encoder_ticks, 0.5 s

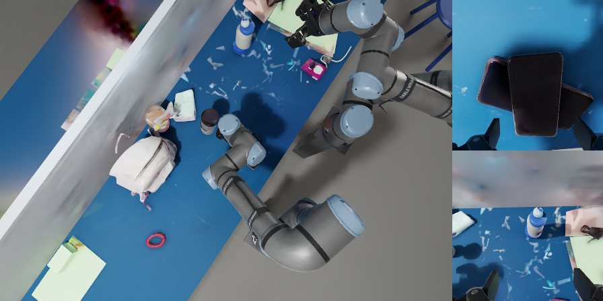R joints -71 -54 -111 -77 81 16, 381 -336 424, 50 0 -87, 0 -100 0, 88. L joints -106 -94 -125 -70 87 -9, 284 46 56, -33 4 -94, -12 -99 0, 87. Camera 268 218 1452, 7 -9 -99, -82 -57 0
1236,1435,783,1177,2968,2234,88,839,982,621,1250,3040,1947,87

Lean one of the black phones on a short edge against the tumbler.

1236,1435,783,1177,2968,2234,88,838,965,594,1306,3038,1939,86
